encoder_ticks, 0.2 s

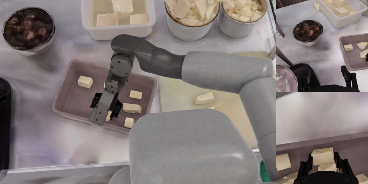R joints 80 -5 -105 -59 15 -10 62, 348 168 29, -23 31 -92, 38 90 20, 47. L joints 24 43 -57 -118 -15 58 -71, 360 439 233, 76 -31 -57, -37 -93 1, 72. Camera -32 81 1051, 40 -2 -92, -6 -100 0
2957,1989,855,1382,2214,1932,2748,47,2317,2535,1398,708,1878,2711,1245,72

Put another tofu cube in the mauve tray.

2952,1992,853,1378,2210,1931,2738,62,2317,2535,1398,708,1878,2711,1245,72
